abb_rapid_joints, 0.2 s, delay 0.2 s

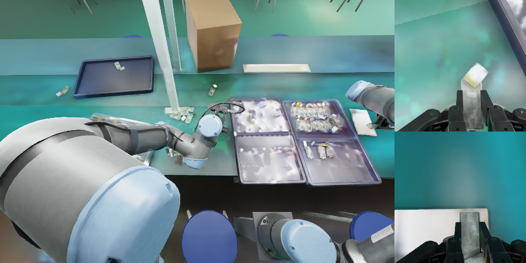R joints -124 -127 -89 -43 70 61, 469 -894 61, -5 -39 -92, -99 13 -1, 22. L joints -120 -114 -124 -3 96 -11, 465 -81 48, 46 -15 -88, -30 -95 0, 22. Camera 77 -2 766, 45 1 -89, 0 -100 -1
T_ROB_R: MoveAbsJ [-124.4,-127.1,-89.1,-42.7,69.7,60.6], vmax, fine, tool0;
T_ROB_R: g_MoveTo 22.4;
T_ROB_L: MoveAbsJ [-119.7,-114.2,-123.8,-3.5,96.0,-11.5], vmax, fine, tool0;
T_ROB_L: g_MoveTo 22.4;

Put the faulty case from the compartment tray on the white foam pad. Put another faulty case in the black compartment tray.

T_ROB_R: MoveAbsJ [-124.2,-128.6,-91.0,-39.6,69.7,60.9], vmax, fine, tool0;
T_ROB_R: g_MoveTo 0.4;
T_ROB_L: MoveAbsJ [-119.7,-116.4,-124.1,-1.1,96.0,-11.4], vmax, fine, tool0;
T_ROB_L: g_MoveTo 0.1;
